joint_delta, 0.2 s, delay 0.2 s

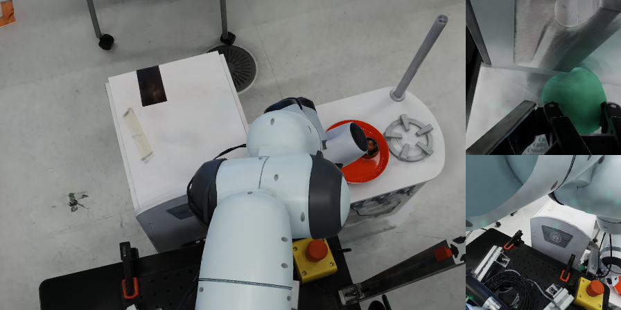R joints -16 83 -16 -77 66 123 1, 513 -173 -347, 5 59 -80, 97 17 19, 36. Camera 101 -22 910, 38 -7 -92, -19 -98 0

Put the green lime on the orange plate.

R497479489484490482500464
